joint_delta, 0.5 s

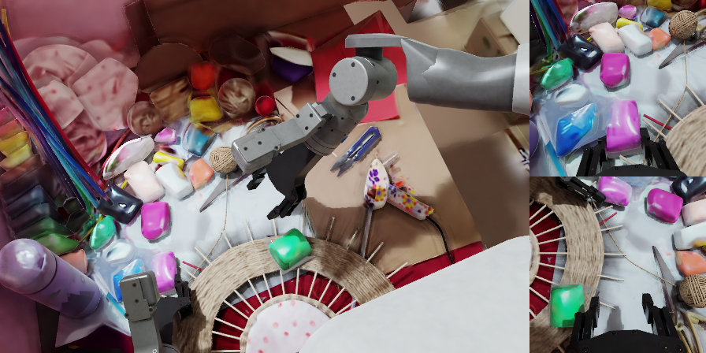R joints 77 39 -104 -89 41 16 46, 377 -15 77, -12 59 -80, 98 20 -1, 52. L joints 43 18 8 -126 -15 25 6, 320 178 17, 80 -18 -57, -18 -98 6, 39. Camera 116 85 832, 36 -14 -92, -36 -93 0

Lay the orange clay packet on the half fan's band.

R519356516643473571549499 L502499500486499514503479
